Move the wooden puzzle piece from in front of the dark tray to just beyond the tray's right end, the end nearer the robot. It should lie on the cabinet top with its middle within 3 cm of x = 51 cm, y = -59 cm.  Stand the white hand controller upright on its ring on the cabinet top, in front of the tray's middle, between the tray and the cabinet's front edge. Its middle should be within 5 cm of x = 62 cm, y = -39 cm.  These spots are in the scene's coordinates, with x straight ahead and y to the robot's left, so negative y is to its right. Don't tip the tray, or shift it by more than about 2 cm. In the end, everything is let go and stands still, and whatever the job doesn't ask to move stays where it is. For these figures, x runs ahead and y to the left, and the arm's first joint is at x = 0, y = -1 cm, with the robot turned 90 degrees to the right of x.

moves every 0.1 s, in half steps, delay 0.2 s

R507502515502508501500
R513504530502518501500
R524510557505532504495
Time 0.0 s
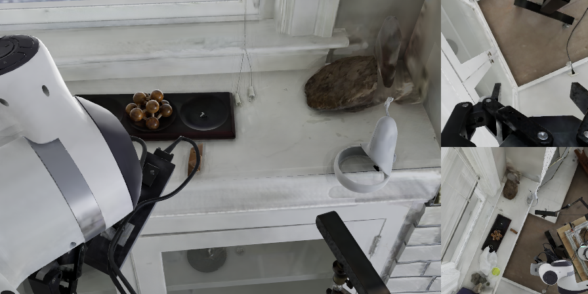C549 R461660335506600499465501406084e527594240

R530512583507544505495
R525508574507536505500
R523508580507540505500
R521506584507544505500
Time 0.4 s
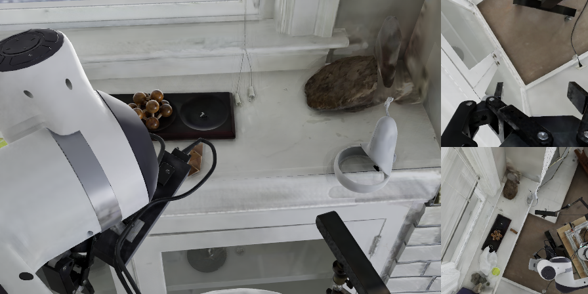C549 R466662343505600500451502413079e526594242

R513502570506536506500
R517504578506540506493
R519506585506544508493
R512502570506536506495
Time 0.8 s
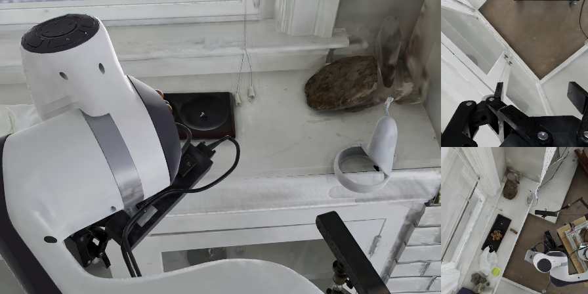C549 R469664351505600502437504422079e524594245

R515504577506540506500
R517506584506544506500
R513504572506538508500
R518506581506540508494
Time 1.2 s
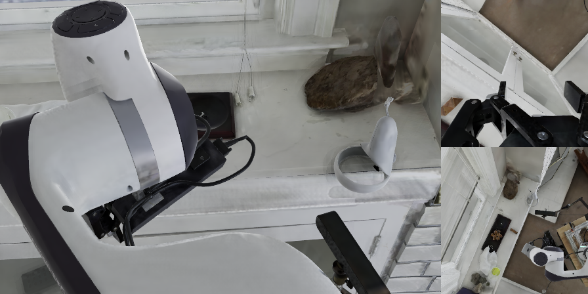C549 R473665360503600504424505435072e521595249

R520506588506544508494
R515502573506536506495
R518504583506540506500
R520506588506544506500
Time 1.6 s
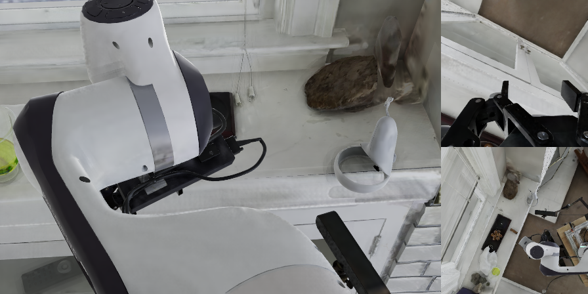C549 R477667370502600506413505451066e518596254

R514504575506538506500
R520506583506540506493
R520506588506544506493
R516504576506536506495
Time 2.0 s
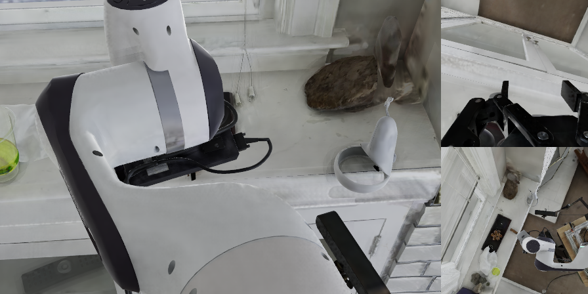C549 R481668379502600508405504468065e515598259

R518504576506536506500
R515504573506534506500
R514502569507532505500
R512500563505528504500
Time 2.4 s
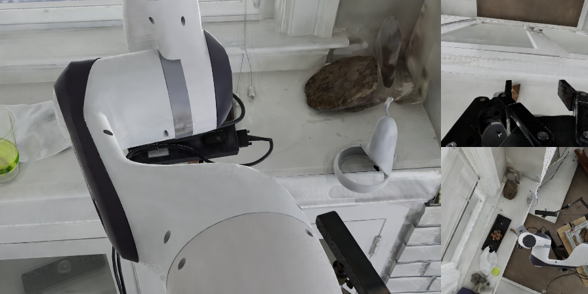C549 R485670388501599510401503486059e513600265

R508500556505524504495
R506498549505520504495
R504498542505518504500
R503498539504516506500
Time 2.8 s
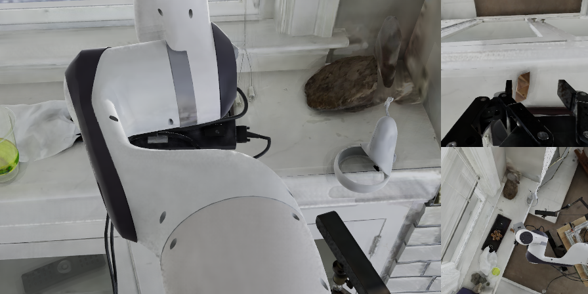C549 R487671395502599512400502498056e511602269

R504498537504516506500
R504498535502514505500
R504498535503514503500
R503498529503510503500
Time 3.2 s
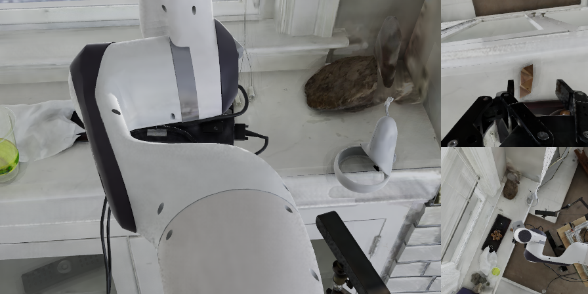C549 R488671398502599513400501505054e510603271

R498496523503508503500
R498496518501506503500
R497494516
R497494516
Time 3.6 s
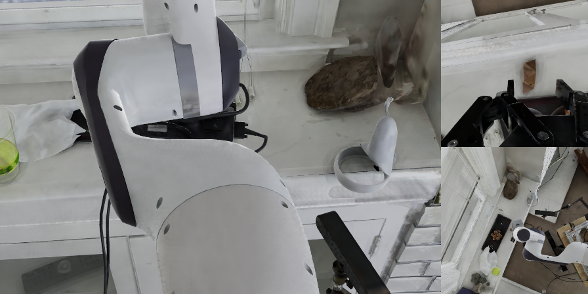C549 R489672401503599514400502508054e509604273

R497494514
R499496510
R500498506
hold
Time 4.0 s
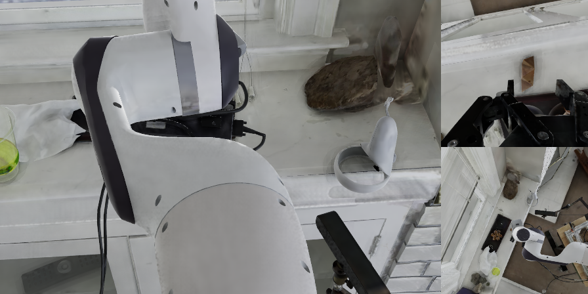C549 R488671402502599514400501510054e509605274

hold
R499500496
R500500494
R500500494
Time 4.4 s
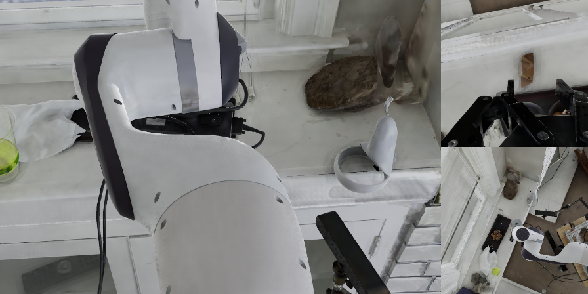C549 R488671403502599515401500510054e508606275

R500500494
R501498496
hold
hold
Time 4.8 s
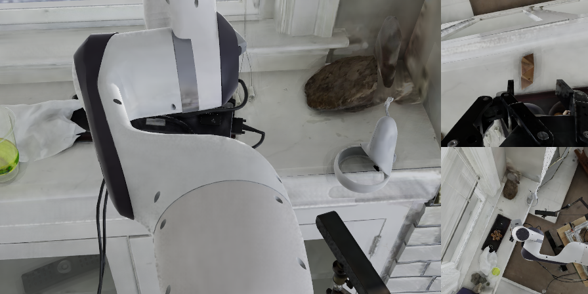C549 R488671403502599514401500511054e508606275

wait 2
R502512501
R503526503
R506550506502498501495
R507574511502498501495
R505580515504496501491
R503576516
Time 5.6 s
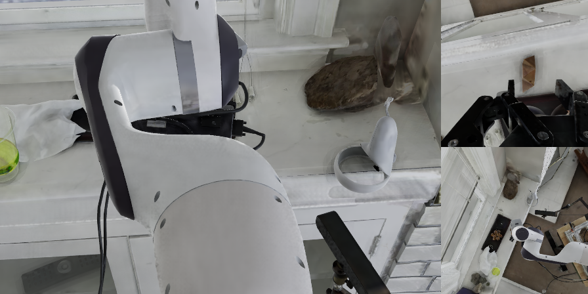C549 R489675403502599513401501511049e508606275

R501558515504496501494
R500544513504494501500
R499526510506494502460
R499516508506494502460
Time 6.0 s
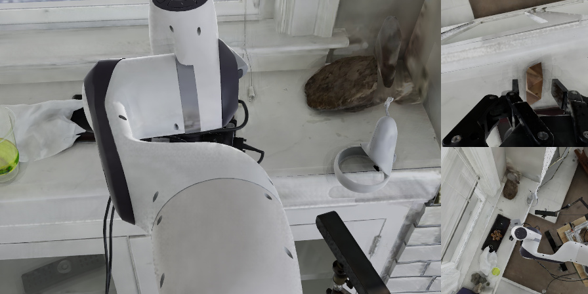C549 R490683404503599512401501512043e507607277

R500512506506494502461
R500510506506494502470
R500510506506494502479
R498510506506494502481
